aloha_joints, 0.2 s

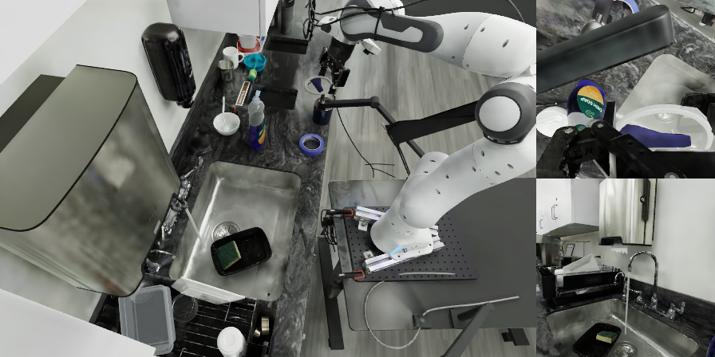R joints -33 -21 -26 -122 4 104 -76, 253 -385 371, 21 10 -97, -29 95 4, 83. Camera 469 470 1081, -1 -56 -83, -100 2 0
[-0.571, -0.373, -0.461, -2.136, 0.068, 1.819, -1.332, 0.93]

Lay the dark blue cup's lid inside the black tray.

[-0.558, -0.446, -0.393, -2.285, 0.057, 1.944, -1.256, 0.49]
